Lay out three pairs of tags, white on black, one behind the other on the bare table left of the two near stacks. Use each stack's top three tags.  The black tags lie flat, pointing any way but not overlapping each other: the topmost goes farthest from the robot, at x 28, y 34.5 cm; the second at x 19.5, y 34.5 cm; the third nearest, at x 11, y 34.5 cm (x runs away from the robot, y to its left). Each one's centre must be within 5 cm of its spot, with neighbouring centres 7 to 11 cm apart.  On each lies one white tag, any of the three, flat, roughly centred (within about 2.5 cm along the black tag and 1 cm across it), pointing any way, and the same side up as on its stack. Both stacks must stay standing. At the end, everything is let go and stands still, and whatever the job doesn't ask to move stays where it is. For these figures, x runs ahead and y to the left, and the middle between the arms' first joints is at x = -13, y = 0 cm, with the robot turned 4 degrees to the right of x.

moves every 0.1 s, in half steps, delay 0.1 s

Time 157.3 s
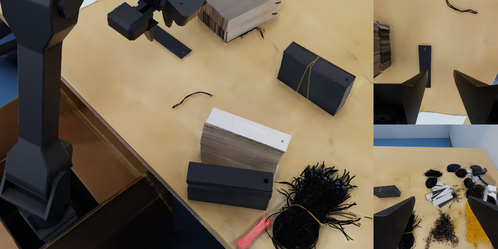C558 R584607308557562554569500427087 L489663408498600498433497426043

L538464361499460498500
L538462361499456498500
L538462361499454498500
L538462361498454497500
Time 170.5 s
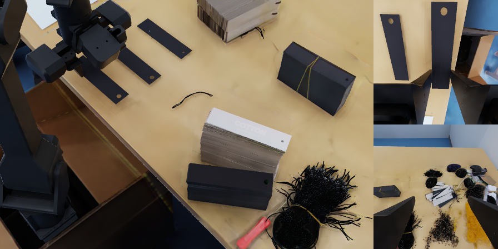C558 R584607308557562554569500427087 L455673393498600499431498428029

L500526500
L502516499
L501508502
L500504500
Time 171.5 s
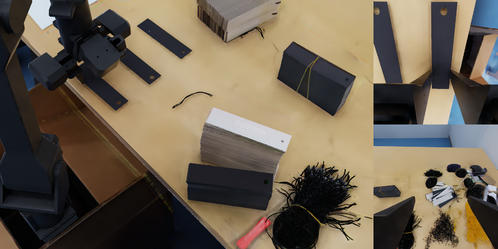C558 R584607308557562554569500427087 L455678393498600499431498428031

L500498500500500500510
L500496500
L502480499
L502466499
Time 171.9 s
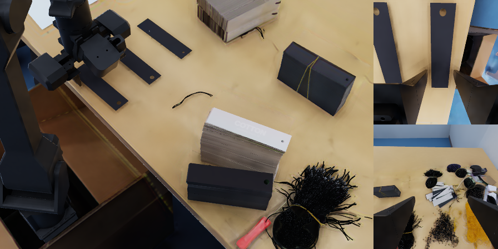C558 R584607308557562554569500427087 L455678393498600499431498428043

L521444485
L540430471
L577430446499494498500
L603440430499490498500
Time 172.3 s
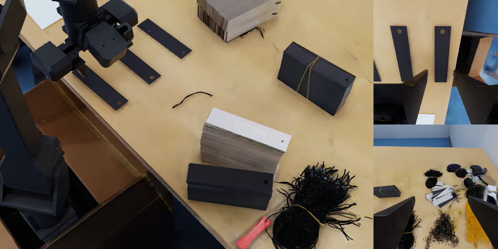C558 R584607308557562554569500427087 L461667389498600499431498428043

L616448421500482497500
L616450421500476497500
L613450420499472498500
L616448421499472498500
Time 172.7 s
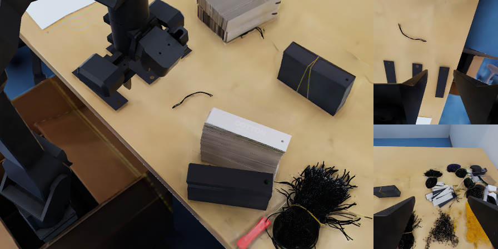C558 R584607308557562554569500427087 L483656374499600499440499420043

L616448421499474498500
L616450421499476498500
L611462424499482498500
L606474428499486498500
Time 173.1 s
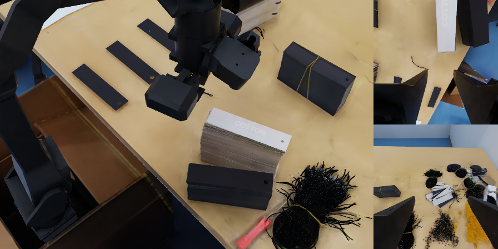C558 R584607308557562554569500427087 L507646359499600500455499411043

L588494441499494498500
L572508453
L541520475
L519524489
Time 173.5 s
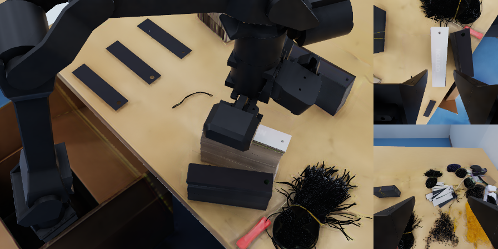C558 R584607308557562554569500427087 L523646348500600500459499409043

L503516498
L500506500
hold
hold
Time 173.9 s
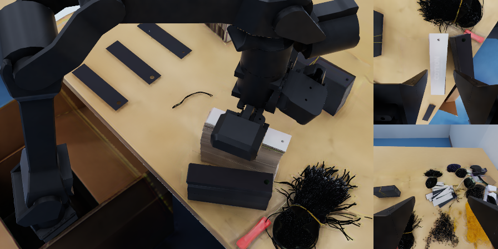C558 R584607308557562554569500427087 L524649347500600500459499409043

hold
L502502503500498500500
L509504509
L508510507
L505512504
L502512499
L500512500
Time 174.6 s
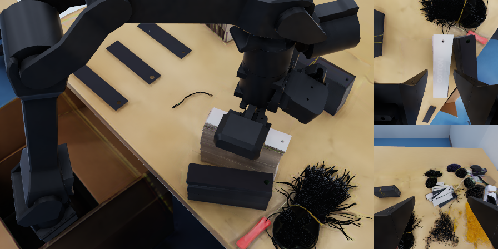C558 R584607308557562554569500427087 L525651348500600500460500408043

L500510500
L500506500
hold
hold
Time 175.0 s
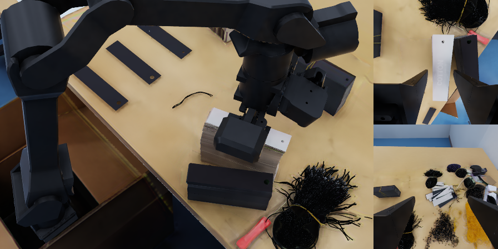C558 R584607308557562554569500427087 L525652348500600500460500408043

L500502500500498500483
L500502500500500500483
L500500500500500500492
hold
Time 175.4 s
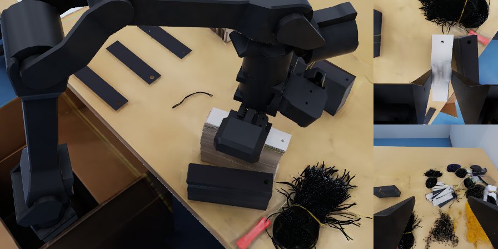C558 R584607308557562554569500427087 L525652348500600500460500408028

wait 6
L500494500500500500495
L500486500500500500495
L500474500500500500495
L500464500500500500508
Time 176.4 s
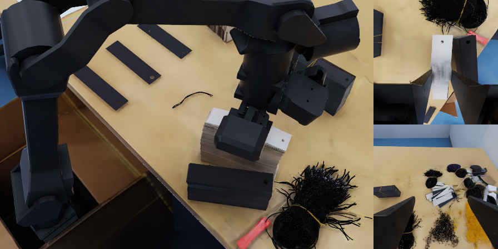C558 R584607308557562554569500427087 L525650348500600500460499408028

L493436508
L489414515
L465438565500504500500
L444476607501510502500
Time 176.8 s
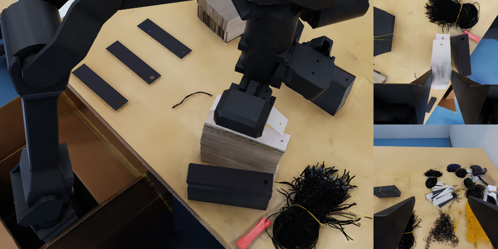C558 R584607308557562554569500427087 L524638351500600499460499408028

L437518630501516502500
L437538625501522502500
L437552625501526502500
L439554626501528502500
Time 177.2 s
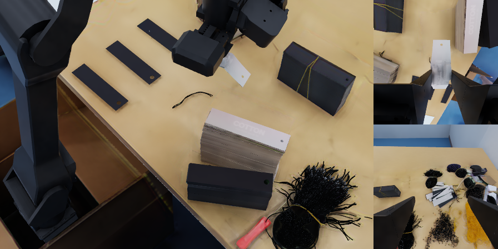C558 R584607308557562554569500427087 L513640373499600499451499413028

L440552625501526502500
L440552625501526502500
L439552624501522502500
L441552622503516500500
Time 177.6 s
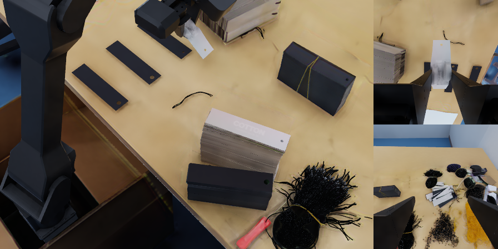C558 R584607308557562554569500427087 L499652401498600499435498424028

L453560596500508500500
L467568571
L486564535
L495554514
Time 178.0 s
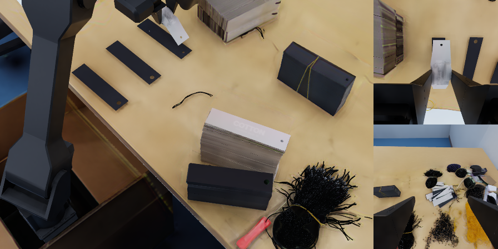C558 R584607308557562554569500427087 L491665418498600498431497428028

L501538502
L500528500
L501520502
L501520502
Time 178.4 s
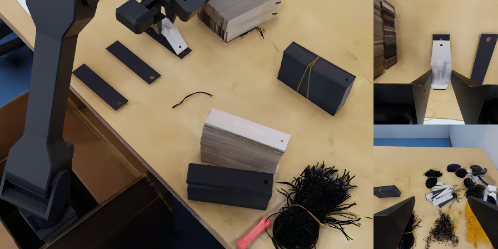C558 R584607308557562554569500427087 L491672418498600498431498428028

L500520500
L500518500
L500516500
L500512500
